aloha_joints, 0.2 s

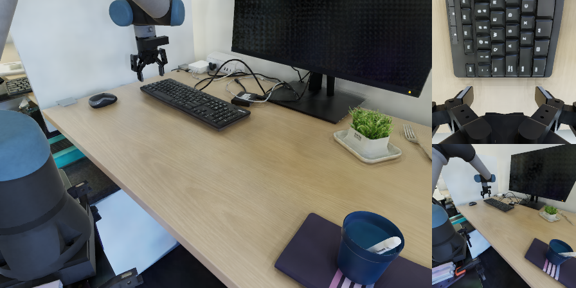R joints -126 -47 76 -119 -90 123, 322 670 38, -1 0 -100, -93 -36 0, 85. Camera 163 -413 407, 31 78 -54, 93 -38 -2
[-2.202, -0.824, 1.334, -2.082, -1.567, 2.141, 1.00]

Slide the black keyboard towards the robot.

[-2.202, -0.803, 1.345, -2.115, -1.567, 2.138, 1.00]
